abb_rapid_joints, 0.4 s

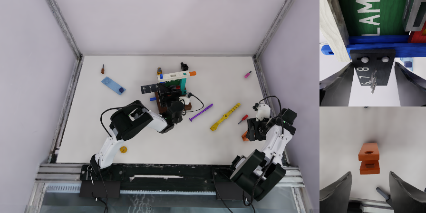R joints -42 59 37 -48 -23 -47, 174 -406 94, 50 8 -87, 17 -99 1, 55. L joints -55 127 63 61 -67 88, 392 36 149, 98 21 -2, -2 0 -100, 60. Camera -185 27 990, 49 1 -87, 1 -100 -1
T_ROB_R: MoveAbsJ [-41.8,59.5,37.5,-48.3,-23.0,-46.9], vmax, fine, tool0;
T_ROB_R: g_MoveTo 55.1;
T_ROB_L: MoveAbsJ [-55.5,126.8,62.7,60.7,-67.4,88.3], vmax, fine, tool0;
T_ROB_L: g_MoveTo 59.6;

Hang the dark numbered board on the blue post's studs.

T_ROB_R: g_MoveTo 55.4;
T_ROB_L: MoveAbsJ [-55.4,127.1,63.0,61.3,-67.5,88.3], vmax, fine, tool0;
T_ROB_L: g_MoveTo 18.2;
